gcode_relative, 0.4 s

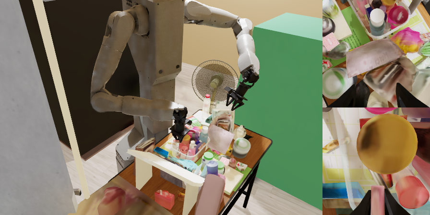R 329 -48 101, 0 3 -100, 95 32 1, 16. L 410 256 283, -10 -49 -86, -98 20 0, 49. Base. Camera 1284 -785 1165, -70 44 -57, 54 84 0

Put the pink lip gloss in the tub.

T1 G91 G1 X3.4 Y-0.7 Z-9.9 A0.0 B-0.5 C-0.2 S0.0
T2 G91 G1 X0.0 Y0.0 Z0.0 A0.0 B0.0 C0.0 S48.5
